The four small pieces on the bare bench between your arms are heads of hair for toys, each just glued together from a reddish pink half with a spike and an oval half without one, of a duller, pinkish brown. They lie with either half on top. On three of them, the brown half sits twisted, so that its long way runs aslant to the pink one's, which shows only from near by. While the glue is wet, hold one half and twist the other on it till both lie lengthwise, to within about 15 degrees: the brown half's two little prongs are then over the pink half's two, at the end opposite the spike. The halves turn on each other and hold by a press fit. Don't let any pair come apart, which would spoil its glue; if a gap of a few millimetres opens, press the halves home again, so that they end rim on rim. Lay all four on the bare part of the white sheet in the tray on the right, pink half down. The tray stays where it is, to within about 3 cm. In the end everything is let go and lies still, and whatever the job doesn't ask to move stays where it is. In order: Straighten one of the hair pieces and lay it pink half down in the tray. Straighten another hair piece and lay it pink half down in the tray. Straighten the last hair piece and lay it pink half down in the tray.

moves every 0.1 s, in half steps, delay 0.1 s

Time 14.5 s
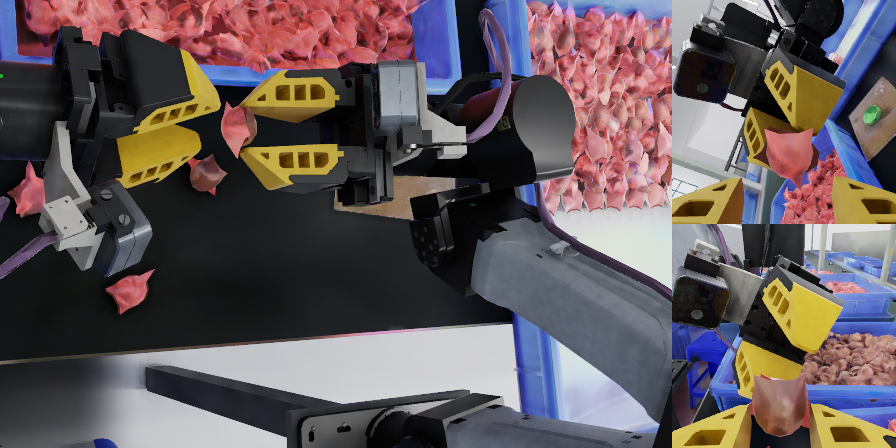C561 R553625279400500496496502600023 L547624278600500504502590456037

L504500499
L510500500
L519500498
L524500499
L521500501
L518500506498494501500
L510500510498492501500
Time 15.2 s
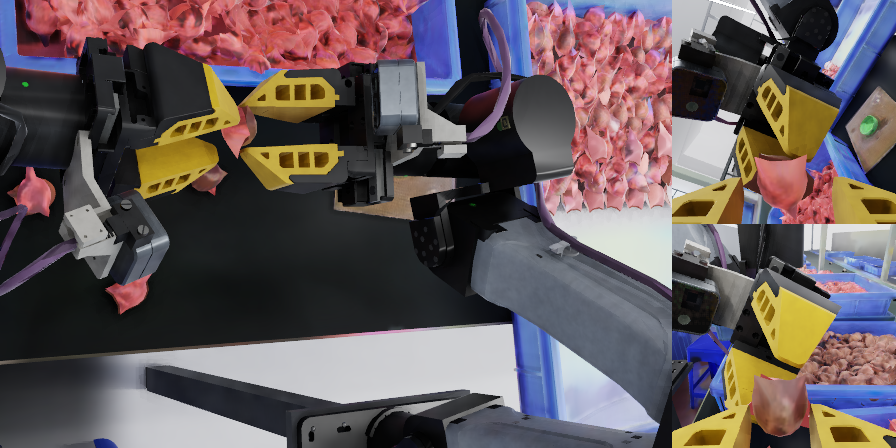C561 R553625279400500496496502600023 L551624276600500501501590456037

L506500511498492501500
L503498510500492500500
L502498509501494502500
L501498507501494502500
L501498507
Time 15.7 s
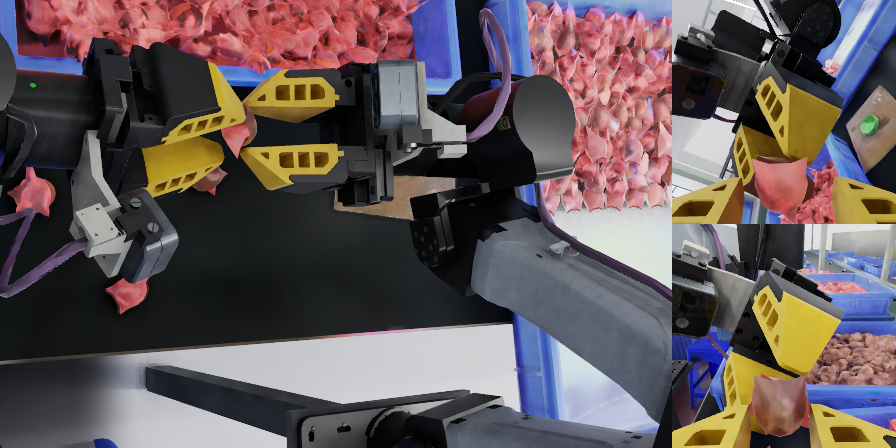C561 R553625279400500496496502600023 L552624277600500502501589455037

L501494504
L501494502
L500496500
hold
hold
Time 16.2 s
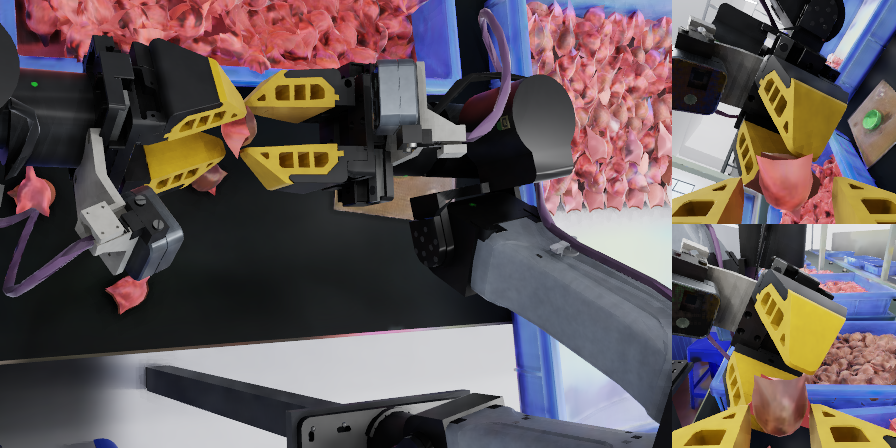C561 R553625279400500496496502600023 L552624277600501504501589455037

hold
L500498500502500499495
L500498500502500499495
L500498500502500499492
L500500500500500500492
